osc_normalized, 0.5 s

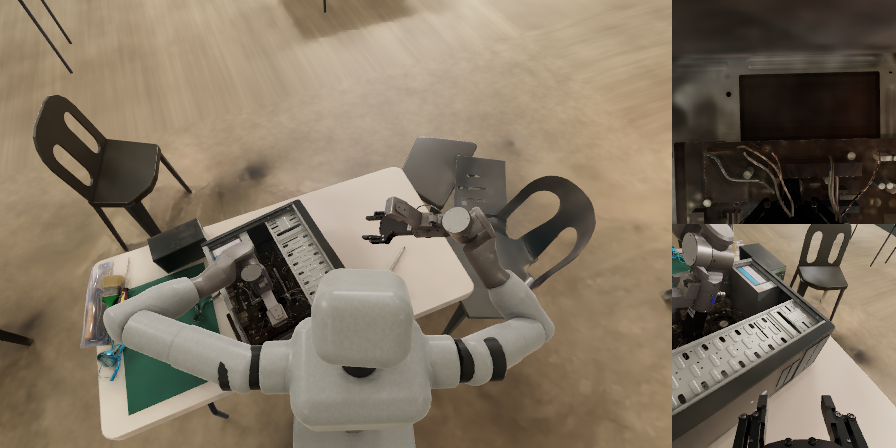R 387 -57 310, 30 81 -50, 95 -23 20, 50. L 234 233 23, -31 -17 -93, -48 88 0, 0. Camera -161 30 1217, 53 0 -85, -3 -100 -2

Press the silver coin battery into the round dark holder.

[0.000, 0.000, 0.000, 0.000, 0.000, 0.000, -0.43, -0.013, 0.031, 0.204, -0.019, -0.101, 0.011, 0.48]
